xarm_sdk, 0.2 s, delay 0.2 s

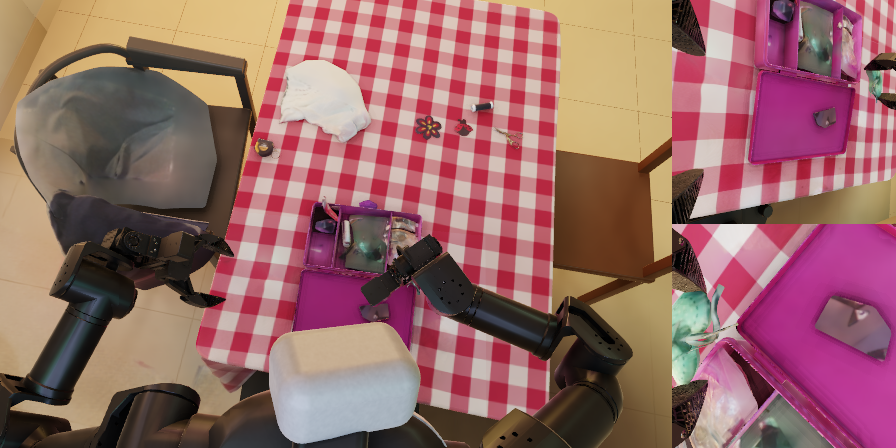R 394 -177 78, 14 -16 -98, 77 63 0, 73. L 319 242 164, 0 -71 -71, -100 0 0, 92. Camera 72 6 1233, 35 2 -94, 10 -99 2
right.set_servo_cartesian([394.0, -176.6, 78.3, 179.8, 12.1, 129.2])
right.set_gripper_position(668)
left.set_servo_cartesian([319.5, 242.3, 163.9, 179.9, -44.8, -90.0])
left.set_gripper_position(850)

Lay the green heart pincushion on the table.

right.set_servo_cartesian([304.5, -260.2, 76.1, 180.1, 11.7, 123.5])
right.set_gripper_position(534)
left.set_servo_cartesian([319.4, 242.5, 163.7, 179.8, -44.8, -90.0])
